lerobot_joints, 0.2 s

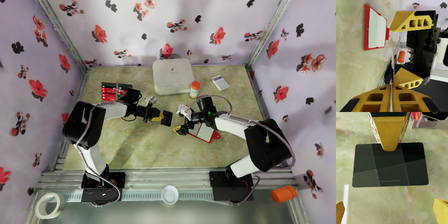R joints 25 88 40 1 -44 -37, 272 -52 98, 15 84 -53, 98 -18 -1, 92. L joints -22 107 55 -4 72 -36, 287 26 110, -17 -95 -26, -3 -26 96, 1. Camera -113 -2 851, 50 -1 -86, -1 -100 0
{"right_j1.pos": 25.0, "right_j2.pos": 88.3, "right_j3.pos": 40.3, "right_j4.pos": 0.7, "right_j5.pos": -44.1, "right_j6.pos": -36.8, "right_grip.pos": 99, "left_j1.pos": -21.9, "left_j2.pos": 107.2, "left_j3.pos": 55.3, "left_j4.pos": -4.3, "left_j5.pos": 71.7, "left_j6.pos": -36.1, "left_grip.pos": 1}

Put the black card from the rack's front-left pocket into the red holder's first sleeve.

{"right_j1.pos": 25.5, "right_j2.pos": 88.6, "right_j3.pos": 40.6, "right_j4.pos": 0.7, "right_j5.pos": -43.5, "right_j6.pos": -36.2, "right_grip.pos": 100, "left_j1.pos": -21.9, "left_j2.pos": 107.3, "left_j3.pos": 55.1, "left_j4.pos": -4.3, "left_j5.pos": 71.7, "left_j6.pos": -36.1, "left_grip.pos": 0}
